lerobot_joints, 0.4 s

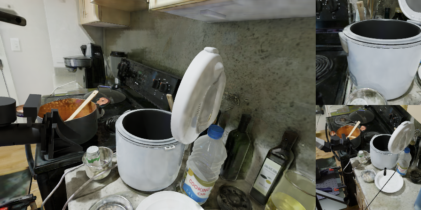R joints -14 78 35 34 -9 0, 412 -74 110, 99 -8 -15, -9 -100 -1, 66. Camera 371 -536 433, 55 74 -38, 82 -56 10
{"j1.pos": -13.8, "j2.pos": 77.9, "j3.pos": 35.1, "j4.pos": 34.0, "j5.pos": -8.9, "j6.pos": -0.4, "grip.pos": 89}

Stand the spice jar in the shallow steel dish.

{"j1.pos": -7.2, "j2.pos": 75.0, "j3.pos": 28.1, "j4.pos": 36.0, "j5.pos": -0.1, "j6.pos": -0.1, "grip.pos": 89}
